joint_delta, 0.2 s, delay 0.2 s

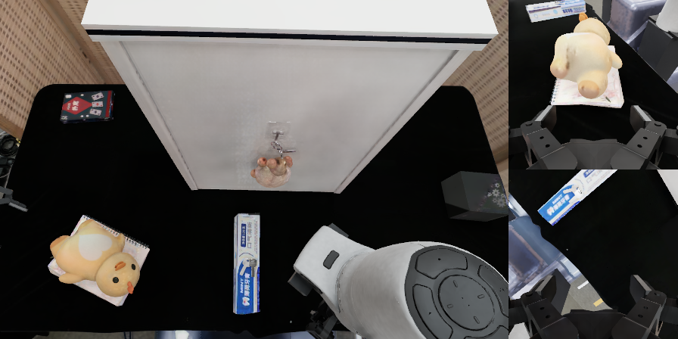R joints 21 -30 -4 -152 -3 121 -81, 355 -143 268, 0 0 -100, 82 -57 1, 85. L joints 83 61 -53 -83 13 81 90, 435 551 110, -25 -74 -62, -95 32 0, 85. Camera 351 -9 800, 37 2 -93, 8 -100 1

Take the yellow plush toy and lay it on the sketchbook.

done
